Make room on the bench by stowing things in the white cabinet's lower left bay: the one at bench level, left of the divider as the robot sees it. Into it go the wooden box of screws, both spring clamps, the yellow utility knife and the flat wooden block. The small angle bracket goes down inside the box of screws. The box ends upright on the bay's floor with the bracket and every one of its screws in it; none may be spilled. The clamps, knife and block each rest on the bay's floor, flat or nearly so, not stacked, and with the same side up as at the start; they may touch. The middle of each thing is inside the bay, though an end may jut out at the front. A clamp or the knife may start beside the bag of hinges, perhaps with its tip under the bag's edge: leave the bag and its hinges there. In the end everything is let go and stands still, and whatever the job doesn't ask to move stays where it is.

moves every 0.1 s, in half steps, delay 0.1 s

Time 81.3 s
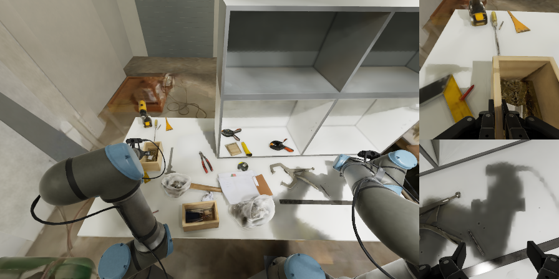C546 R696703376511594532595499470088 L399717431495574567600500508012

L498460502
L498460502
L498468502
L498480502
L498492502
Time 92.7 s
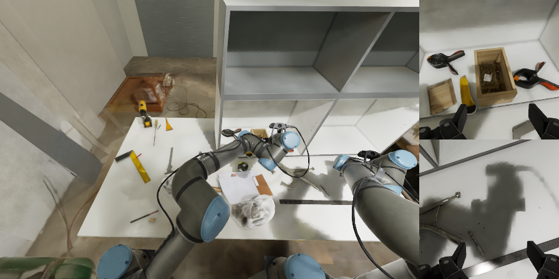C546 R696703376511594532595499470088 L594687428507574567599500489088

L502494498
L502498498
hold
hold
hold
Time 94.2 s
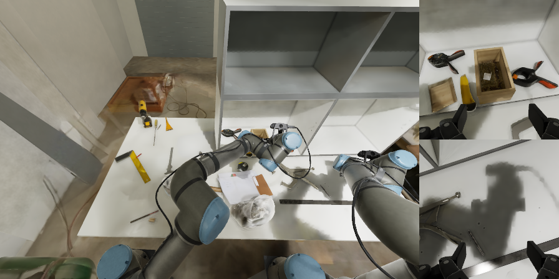C546 R696703376511594532595499470088 L594686427507573567599500489088

done
